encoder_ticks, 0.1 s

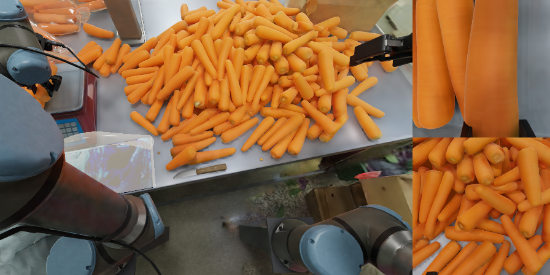R joints -74 -55 -110 -78 82 15, 378 -369 428, 48 -2 -88, -3 -100 1, 87. L joints -59 -100 -109 -52 112 27, 502 551 175, -3 38 -92, 8 -92 -38, 38. Camera 72 -5 747, 40 -2 -92, -2 -100 1
1209,1421,791,1156,2984,2224,87,1371,905,813,1461,3318,2354,38

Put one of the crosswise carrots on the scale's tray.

1209,1421,791,1156,2984,2224,87,1369,890,825,1461,3335,2315,0
